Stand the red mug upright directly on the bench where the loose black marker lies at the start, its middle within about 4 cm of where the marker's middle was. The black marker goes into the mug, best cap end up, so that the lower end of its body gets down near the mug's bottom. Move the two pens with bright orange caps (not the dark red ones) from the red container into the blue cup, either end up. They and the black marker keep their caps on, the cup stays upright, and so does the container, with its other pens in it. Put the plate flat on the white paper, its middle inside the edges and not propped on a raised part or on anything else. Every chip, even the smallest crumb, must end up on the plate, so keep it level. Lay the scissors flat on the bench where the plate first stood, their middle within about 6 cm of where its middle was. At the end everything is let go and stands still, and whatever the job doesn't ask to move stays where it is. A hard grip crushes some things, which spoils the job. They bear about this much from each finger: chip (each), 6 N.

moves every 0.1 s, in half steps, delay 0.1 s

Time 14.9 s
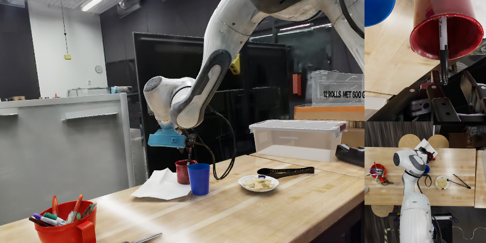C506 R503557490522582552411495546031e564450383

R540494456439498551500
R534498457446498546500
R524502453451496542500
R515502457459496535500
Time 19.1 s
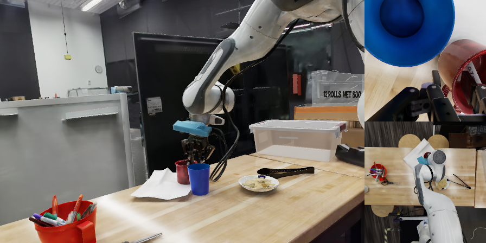C506 R509573480484598508416482551031e577450391

R493512515
R495510515
R494510513
R494510513
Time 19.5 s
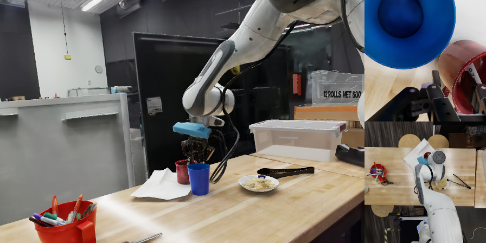C506 R509573481484598509416482551031e577451392

R493510511501500497470
R494508508499500498470
R498506505499502498473
R501502502500502500482
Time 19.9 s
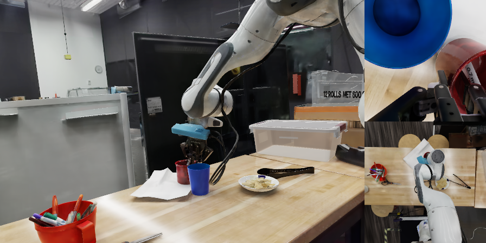C506 R508574482485598509416483551009e576452392

R501500497498500501491
R503498497498500501492
R503498497498500501492
R503498497
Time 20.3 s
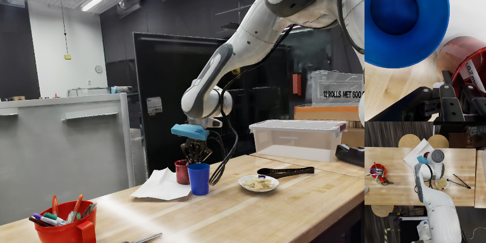C506 R508574483485598509416483551009e576452393

R503498497
R503498497
R503498497
R503498497
R503498497
R502498495
R501498496
R501498496
R498498494
R498498494
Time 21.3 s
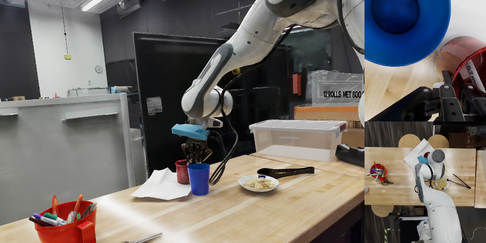C506 R508574483485598509416483552009e576452393

R498498494
R498498494
R498498494
R499498496
R499498496
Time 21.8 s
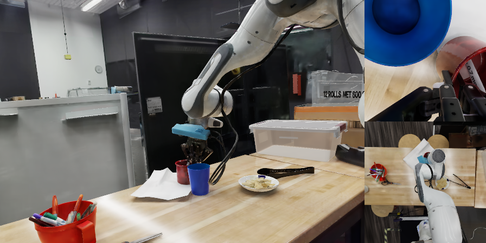C506 R508574483485599509416483551009e576452393

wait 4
R498480505
R495462510
R477432502502498499492
R460406495502496499492
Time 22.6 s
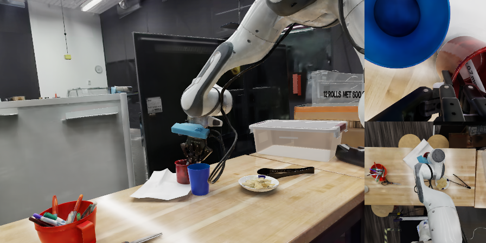C506 R508572482485599508416483551009e576451391

R429408459502490499492
R406420425502484499492
R398444389502484499492
R401464367502484499492
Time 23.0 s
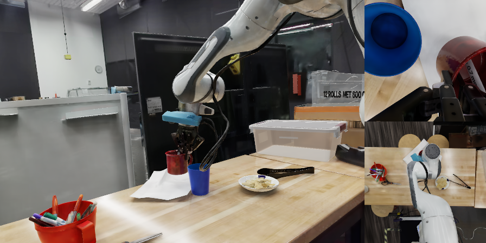C506 R495559473484599506411483543009e575447385

R420480354502484499492
R437484350504484501492
R449486348504484501492
R454486349507486502492
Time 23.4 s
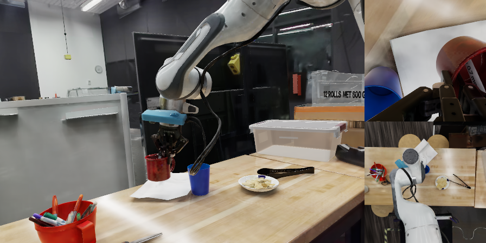C506 R482558448485599502407485533009e573443377

R457486352508486504492
R456488356508486504492
R460492374508488506492
R464496390508490506492
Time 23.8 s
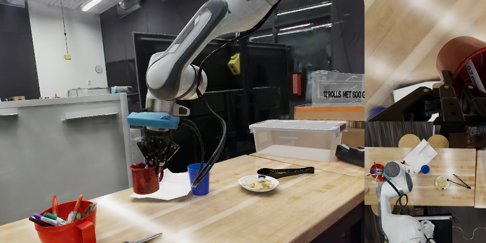C506 R476558424486599501404486522009e573439368

R468508416506494506492
R471518436506498506492
R474536461506502506492
R474548479506504506492
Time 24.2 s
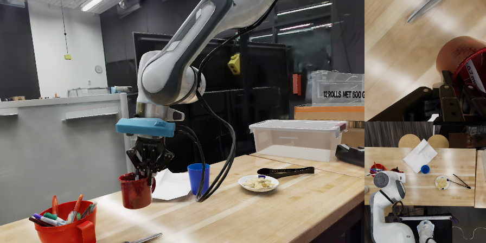C506 R473561410486599500403486518009e572438364

R475550496506504506492
R475548507506504506492
R475542513506504506492
R474536517506504506492
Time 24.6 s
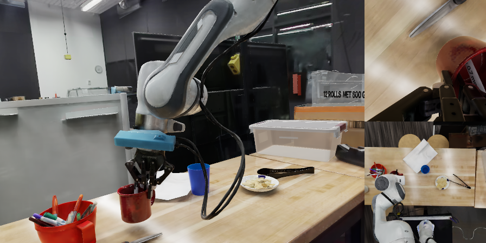C506 R473569407486599500403486518009e570439366

R475532519506504506492
R477530519506504506492
R477520519508504506492
R477512519508504506492
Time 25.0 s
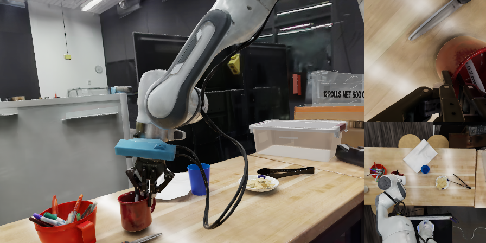C506 R473573407486599500403486518009e568440369

R476504517508504506492
R476500517506504506492
R478498516506502506492
R479498518506502506492
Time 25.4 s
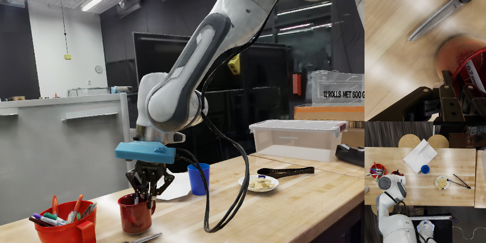C506 R472574407485599501403485519009e568441369

R482500515506502504522
R486500509503502503522
R489500506501502502521
R494502502500500500512
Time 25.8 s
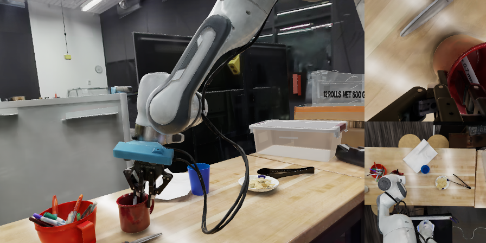C506 R470573409483598504403482519027e567441369

R499506503
R500506500
R502506499
hold
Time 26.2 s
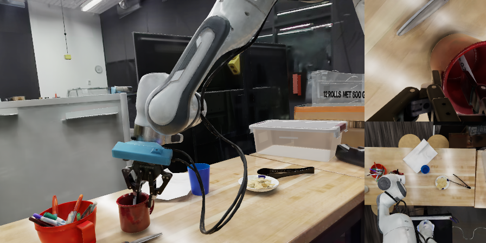C506 R470574409483598504403482519031e567442370

hold
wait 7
R506476498
R510456499
R513414495
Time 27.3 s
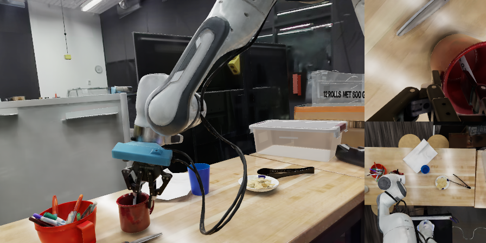C506 R469573409482598504403482519031e568441369

R520378491
R475374488503498490500
R428384487509494484500
R376426486514492480500
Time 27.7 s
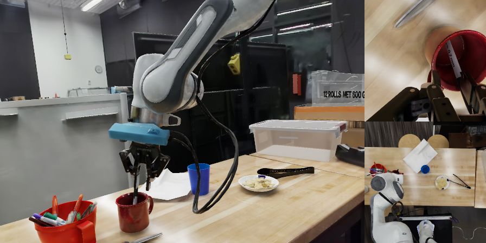C506 R467557410485599507403484518031e569439364

R341466488516494478500
R332502493513494476500
R334522503511496477500
R359530513508498480500
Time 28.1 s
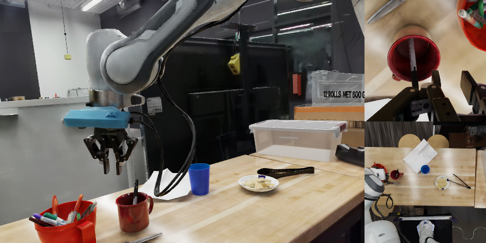C506 R446549406495598517401493511031e559445366

R381526516505500483500
R412520516502500489500
R437512514501500491500
R461508509500502494500
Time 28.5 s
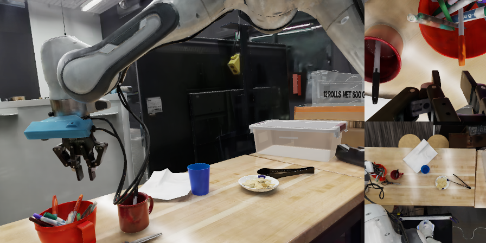C506 R432552408500598521401498510031e546455370

R479506507
R491506503
R497506503
R500506500
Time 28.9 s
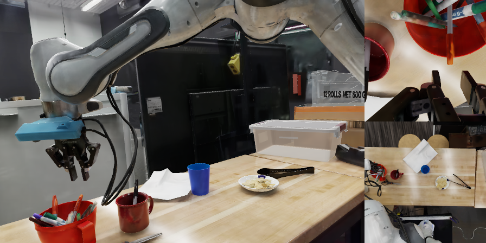C506 R429552408501598521401499511031e542459371

R500506500
R499504498
hold
hold
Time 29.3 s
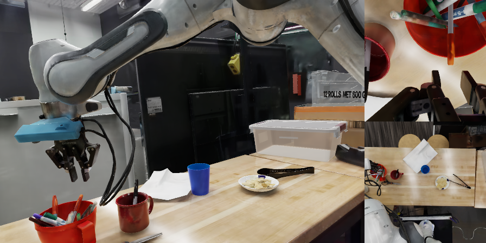C506 R429553409503598521401500511031e542460371

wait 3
R494512500
R484524501500496500500
R482540502
R482552502
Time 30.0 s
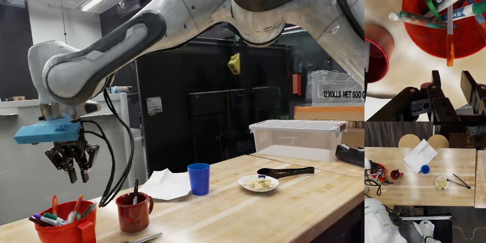C506 R428555408503598521401501511031e540461372

R484560503
R485560505
R486552507
R487542506
